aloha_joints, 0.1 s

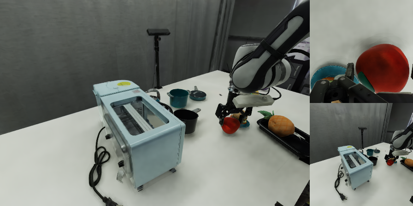R joints 12 28 -15 -128 15 154 18, 532 -45 48, -3 -1 -100, 54 84 -2, 84. Camera 289 567 484, 70 -51 -50, -60 -80 -1
[0.213, 0.490, -0.269, -2.230, 0.261, 2.682, 0.318, 1.00]

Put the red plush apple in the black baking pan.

[0.179, 0.522, -0.233, -2.226, 0.295, 2.742, 0.270, 1.00]
